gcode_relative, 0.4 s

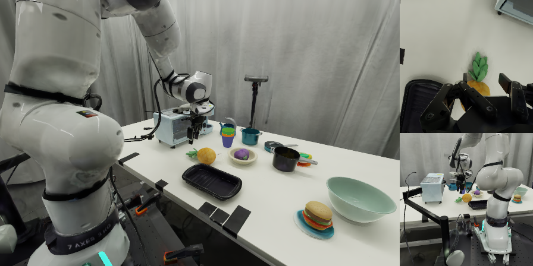R 492 262 111, -8 15 -98, 88 48 0, 65. Camera 28 -379 468, 58 73 -37, 78 -62 0

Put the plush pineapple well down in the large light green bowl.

G91 G1 X1.3 Y5.3 Z-22.3 A0.4 B0.1 C-1.3 S65.0
